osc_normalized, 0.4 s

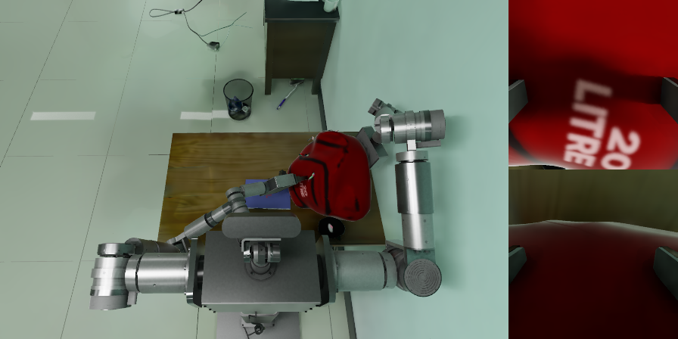R 505 -432 177, -4 16 -99, -96 -27 -1, 79. L 410 -170 199, 33 -87 -36, -17 -43 89, 80. Camera -155 16 1344, 48 0 -88, -1 -100 0

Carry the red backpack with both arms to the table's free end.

[0.005, 0.437, -0.001, 0.138, 0.034, -0.039, -1.00, 0.051, 0.457, 0.002, 0.002, 0.008, -0.056, -1.00]
